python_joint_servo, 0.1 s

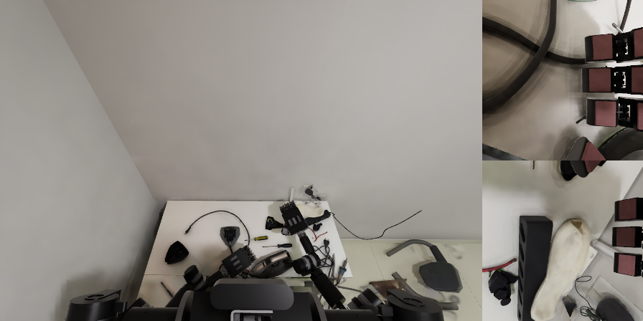R joints 121 -85 -128 -51 -143 22 141, 630 -257 114, 41 72 -57, 89 -45 7, 66, tips -26 91 162, -18 158 184, -23 181 160, -21 200 131. L joints 66 92 123 38 33 45 154, 380 0 12, -26 -83 -49, -97 24 11, 25, tips -20 -99 157, -31 -120 140, -41 -143 118, -40 -161 92. Camera -51 12 1410, 68 2 -73, 1 -100 -2
right.servo_j([2.115, -1.486, -2.227, -0.893, -2.498, 0.388, 2.464])
right.gripper.move(0.066)
right.move_thumb(-0.026, 0.091, 0.162)
right.move_index(-0.018, 0.158, 0.184)
right.move_middle(-0.023, 0.181, 0.160)
right.move_ring(-0.021, 0.200, 0.131)
left.servo_j([1.151, 1.609, 2.153, 0.670, 0.579, 0.789, 2.688])
left.gripper.move(0.025)
left.move_thumb(-0.020, -0.099, 0.157)
left.move_index(-0.031, -0.120, 0.140)
left.move_middle(-0.041, -0.143, 0.118)
left.move_ring(-0.040, -0.161, 0.092)

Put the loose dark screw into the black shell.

right.servo_j([2.091, -1.459, -2.202, -0.981, -2.462, 0.333, 2.417])
right.gripper.move(0.065)
right.move_thumb(-0.027, 0.091, 0.162)
right.move_middle(-0.022, 0.182, 0.160)
right.move_ring(-0.020, 0.201, 0.132)
left.servo_j([1.176, 1.616, 2.132, 0.684, 0.570, 0.765, 2.712])
left.gripper.move(0.024)
left.move_ring(-0.040, -0.161, 0.093)
